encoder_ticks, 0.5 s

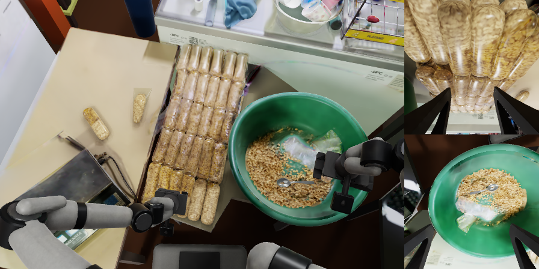R joints -38 114 -19 -116 5 -75 -79, 296 -373 396, -2 -8 -100, 28 96 -8, 89. L joints -80 51 -116 -128 -74 8 -49, 301 77 145, 49 -7 -87, 13 99 0, 50. Camera 58 -38 1216, 40 2 -92, 3 -100 -2
1610,3346,1835,731,2108,1199,1151,89,1133,2626,733,592,1209,2144,1488,50

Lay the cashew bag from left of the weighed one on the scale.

1610,3346,1835,731,2108,1199,1151,89,1191,2594,739,596,1159,2164,1445,51
